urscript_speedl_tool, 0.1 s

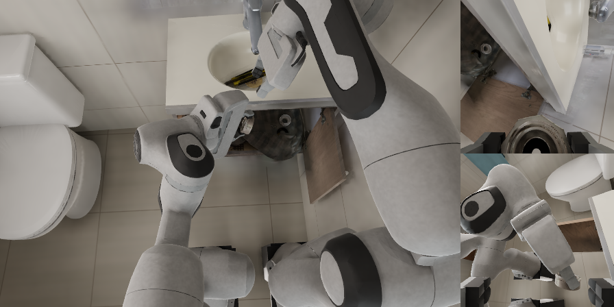R 53 535 349, -48 74 -47, -5 51 86, 77. L 25 693 325, 79 46 39, 30 -86 41, 47. Camera 1199, -2 94 33, 100 2 0

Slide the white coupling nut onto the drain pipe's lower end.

speedl(in_tool([0.000, 0.000, 0.000, 0.00, 0.00, 0.00]), a=5) # right
rq_move(0) # right
speedl(in_tool([-0.007, 0.159, -0.074, -0.64, 0.16, 0.05]), a=5) # left
rq_move(120) # left
